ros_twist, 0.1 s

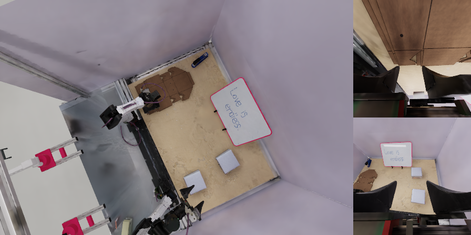R 196 -277 454, 97 8 -21, 7 -100 -6, 89. L 166 294 31, 2 0 -100, 100 -7 2, 70. Camera 236 43 1490, 4 8 -100, 89 -45 0

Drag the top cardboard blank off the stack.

right_twist: {linear: {x: 0.000, y: 0.000, z: 0.000}, angular: {x: 0.00, y: 0.00, z: 0.00}}
right_gripper: {position: 0.089}
left_twist: {linear: {x: 0.000, y: 0.000, z: 0.000}, angular: {x: 0.00, y: 0.00, z: 0.00}}
left_gripper: {position: 0.071}
